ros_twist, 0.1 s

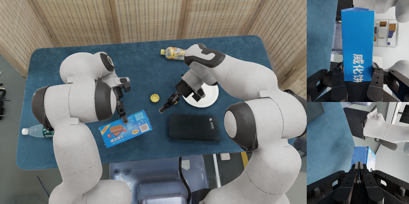R 387 19 173, -61 68 -41, -50 7 86, 1. L 331 187 153, -87 -42 -25, -22 -12 97, 42. Camera -16 55 1151, 41 1 -91, 4 -100 1

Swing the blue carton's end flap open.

right_twist: {linear: {x: 0.049, y: 0.025, z: 0.035}, angular: {x: 0.19, y: 0.53, z: -0.41}}
right_gripper: {position: 0.000}
left_twist: {linear: {x: 0.044, y: 0.048, z: 0.050}, angular: {x: -0.09, y: 0.26, z: -0.07}}
left_gripper: {position: 0.002}
